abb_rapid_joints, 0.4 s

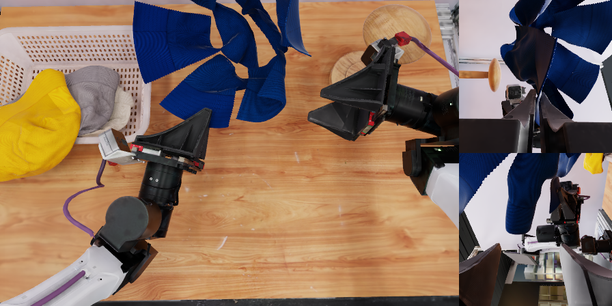R joints -1 99 58 54 -73 109, 375 -139 308, 30 95 6, -11 10 -99, 65. L joints -41 92 36 65 -24 -96, 372 41 272, 95 -26 15, -9 22 97, 4. Camera 149 1 823, 28 0 -96, -2 -100 0
T_ROB_R: MoveAbsJ [-0.8,98.6,57.6,53.7,-73.2,109.5], vmax, fine, tool0;
T_ROB_R: g_MoveTo 65.3;
T_ROB_L: MoveAbsJ [-40.6,91.7,36.0,65.4,-24.4,-96.4], vmax, fine, tool0;
T_ROB_L: g_MoveTo 4.1;

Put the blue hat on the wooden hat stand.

T_ROB_R: MoveAbsJ [3.6,94.1,60.0,36.1,-65.6,107.0], vmax, fine, tool0;
T_ROB_R: g_MoveTo 65.7;
T_ROB_L: MoveAbsJ [-40.6,91.8,36.2,65.3,-24.4,-96.4], vmax, fine, tool0;
T_ROB_L: g_MoveTo 0.0;
